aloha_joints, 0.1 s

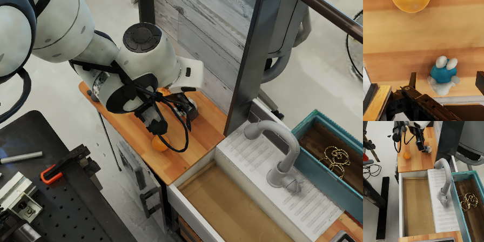R joints 28 61 -9 -103 25 177 -1, 630 170 157, 25 0 -97, -1 100 -1, 81. Camera 306 -251 1033, 30 38 -87, 79 -61 0
[0.485, 1.058, -0.153, -1.802, 0.434, 3.083, -0.020, 0.91]

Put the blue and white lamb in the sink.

[0.464, 1.117, -0.138, -1.736, 0.427, 3.102, -0.035, 0.91]
